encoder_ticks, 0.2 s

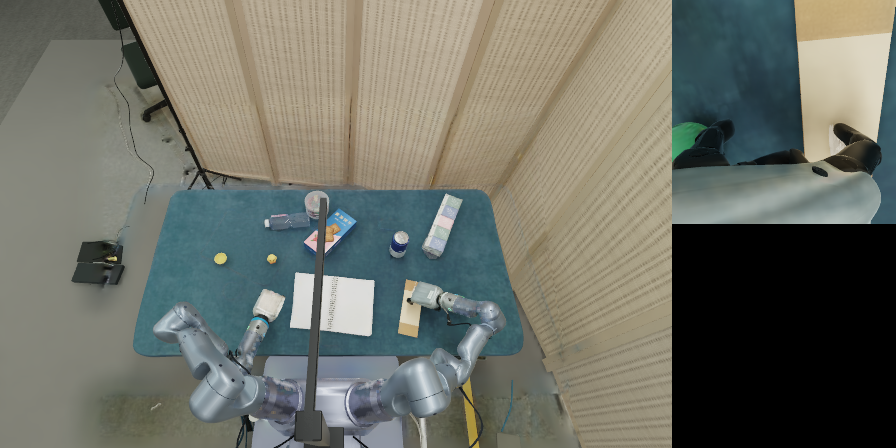R joints 20 -116 -38 55 -119 89 71, 344 -350 29, -10 -28 -96, 31 91 -30, 88, tips -9 82 128, -23 157 130, -26 79 87, -42 74 79, -59 69 77. L joints -44 -91 11 -120 42 92 61, 308 187 81, 9 0 -100, 87 -49 8, 23, tips 2 93 115, 21 118 144, 30 69 105, 44 68 91, 58 62 77. Camera -109 -31 1384, 51 1 -86, 1 -100 0
2275,725,1613,2670,694,3059,2857,88,-9,82,128,-23,157,130,-26,79,87,-42,74,79,-59,69,77,1548,1009,2172,688,2525,3097,2747,23,2,93,115,21,118,144,30,69,105,44,68,91,58,62,77

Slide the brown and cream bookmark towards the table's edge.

2277,727,1614,2670,696,3059,2857,93,-9,83,128,-23,156,131,-26,79,87,-42,74,79,-59,69,77,1563,926,2206,738,2537,3180,2844,0,2,92,116,21,118,144,30,69,105,44,68,91,58,62,77
